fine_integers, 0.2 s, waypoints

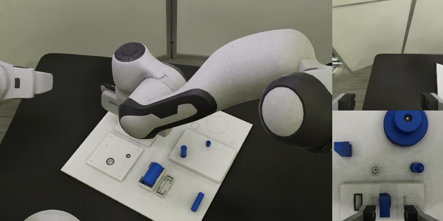R 516 198 43, 1 -1 -100, -42 -91 0, 32. L 518 482 209, 71 0 -71, -1 -100 0, 76. Camera -125 64 955, 61 5 -79, 9 -100 0
51622,19817,4333,30615,-6758,107,3187,51800,48155,20918,28985,-63,12028,7565

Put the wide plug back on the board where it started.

52184,20269,3133,30708,-6611,14,3372,51805,48170,20869,28994,-83,12006,7798
